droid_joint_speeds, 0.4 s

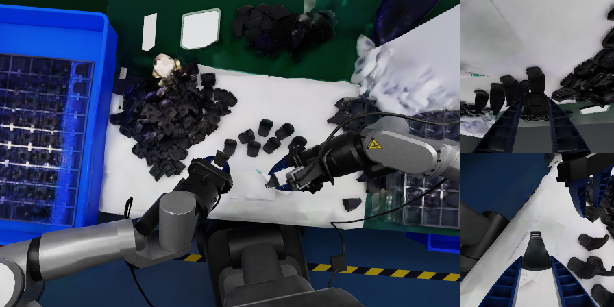R joints -62 -77 77 -108 50 -47 2, 270 -99 128, -19 70 -69, 97 26 -1, 39. L joints -85 60 -100 -129 -146 -48 17, 354 47 99, 40 -34 -85, 65 76 -1, 36. Camera 341 15 798, 4 0 -100, -21 -98 0

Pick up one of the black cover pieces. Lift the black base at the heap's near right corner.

[-0.07, 0.46, -0.35, 0.58, -0.26, -0.54, -0.15, 0.74, -0.16, 0.18, 0.05, -0.16, 0.26, 0.34, 0.61, 0.76]
